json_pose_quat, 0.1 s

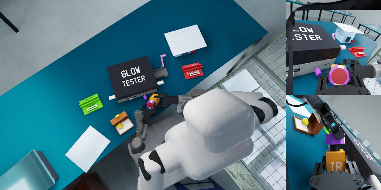R 295 26 84, 40 92 -2, 68 -28 67, 46. L 283 74 127, 74 -65 -18, -55 -74 39, 48. Camera 64 237 1263, 24 -12 -96, -43 -90 1
{"right": {"position": [0.295, 0.026, 0.084], "rotation": [0.147, -0.416, -0.580, -0.685], "gripper": 0.046}, "left": {"position": [0.283, 0.074, 0.127], "rotation": [0.340, 0.760, -0.119, 0.541], "gripper": 0.048}}

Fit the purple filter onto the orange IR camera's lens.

{"right": {"gripper": 0.030}, "left": {"position": [0.282, 0.073, 0.126], "rotation": [0.338, 0.736, -0.191, 0.554], "gripper": 0.025}}
